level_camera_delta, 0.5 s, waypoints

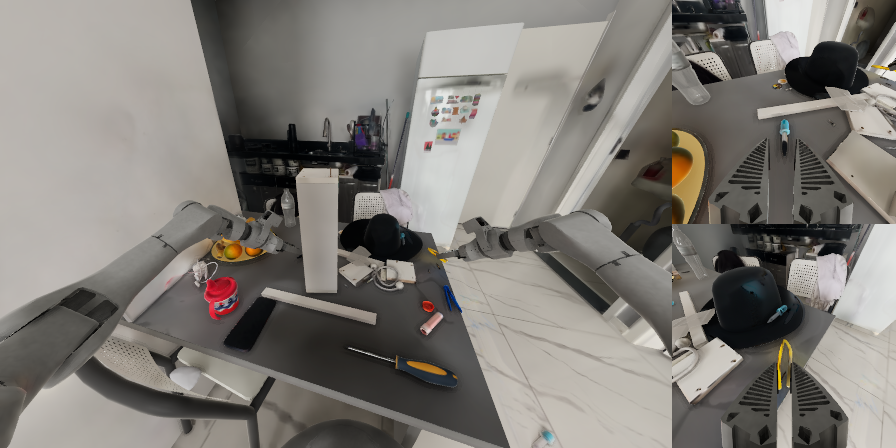R 431 468 630, -27 70 66, 92 0 39, 22. L -167 462 663, 49 67 57, 76 0 -65, 45. Base. Camera 524, 0 46 89, 100 0 0

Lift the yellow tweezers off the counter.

R332468433508455500478 L500500500500500500502
